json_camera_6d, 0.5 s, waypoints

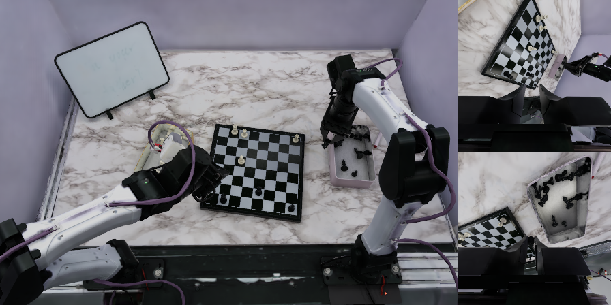R 285 -44 997, 9 34 94, 89 40 -23, 17. L -25 57 881, 36 -24 90, 59 -69 -42, 34. Camera 953, 1 -48 -88
{"right": {"position": [0.285, -0.044, 0.997], "rotation": [0.454, -0.850, 0.266, 0.887, 0.402, -0.228], "gripper": 0.017}, "left": {"position": [-0.025, 0.057, 0.881], "rotation": [-0.721, -0.684, 0.109, 0.590, -0.690, -0.420], "gripper": 0.034}}

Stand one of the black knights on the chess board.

{"right": {"position": [0.202, -0.030, 0.970], "rotation": [0.512, -0.727, 0.457, 0.851, 0.503, -0.154], "gripper": 0.000}, "left": {"position": [-0.007, 0.042, 0.894], "rotation": [-0.724, -0.678, 0.130, 0.558, -0.686, -0.467], "gripper": 0.035}}
